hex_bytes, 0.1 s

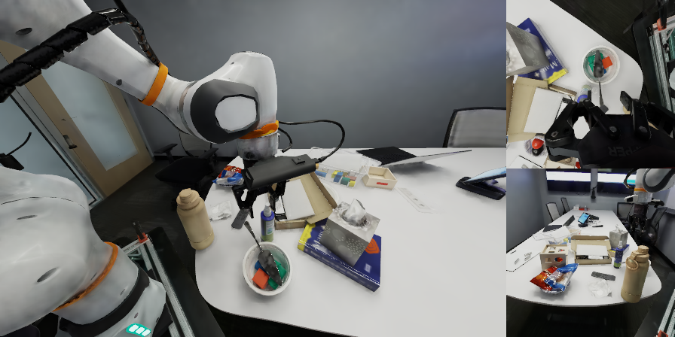R 12 321 292, 5 100 -8, -92 1 -38, 61. Camera 570, -2 53 85, 100 4 0

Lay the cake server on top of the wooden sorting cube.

80F80F8A57FD8037F74BB
